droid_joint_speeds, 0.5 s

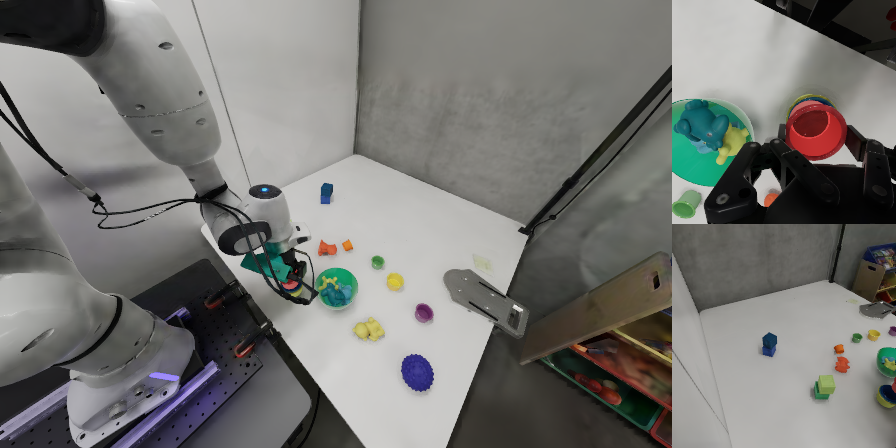R joints 6 16 -5 -161 9 177 -29, 359 -10 126, 1 -1 -100, -38 93 -1, 68. Camera 185 -383 734, 53 49 -69, 69 -72 2

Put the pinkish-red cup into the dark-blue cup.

[0.04, 0.07, 0.02, 0.06, 0.01, 0.01, 0.04, 0.68]
